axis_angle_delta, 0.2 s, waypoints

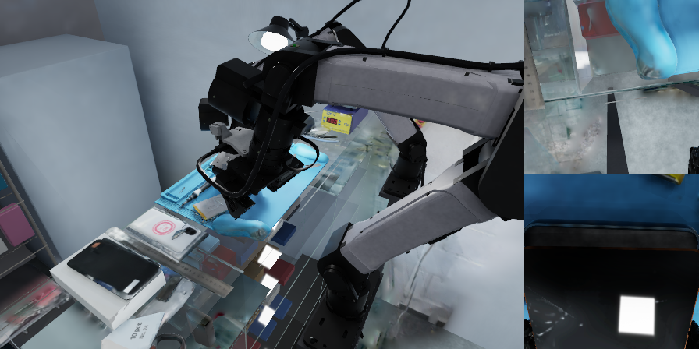R 350 30 27, -1 -1 -100, 100 -1 -1, 74. L 187 232 165, 29 -5 -96, -17 -99 0, 93. Camera -56 586 514, 44 -69 -57, -84 -54 0

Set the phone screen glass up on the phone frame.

right position: 0.0 0.5 -0.3; rotation: -0.05 0.63 -0.78 1.0; gripper: 6.3
left position: 0.0 0.0 0.0; rotation: -0.04 0.57 0.82 0.1; gripper: 9.4
